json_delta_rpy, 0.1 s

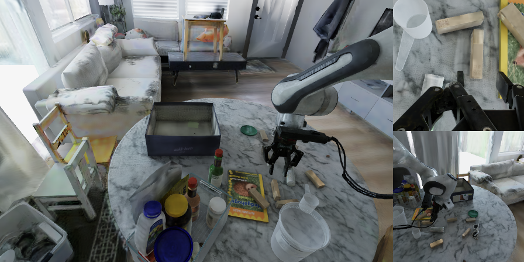R 499 -102 60, -29 36 -89, 75 66 3, 46. Camera 371 443 586, 57 -55 -61, -66 -75 5

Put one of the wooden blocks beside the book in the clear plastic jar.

{"arm": {"position": {"x": 1.1, "y": -0.7, "z": -1.3}, "rotation": {"roll": 0.2, "pitch": 0.2, "yaw": -0.4}}}
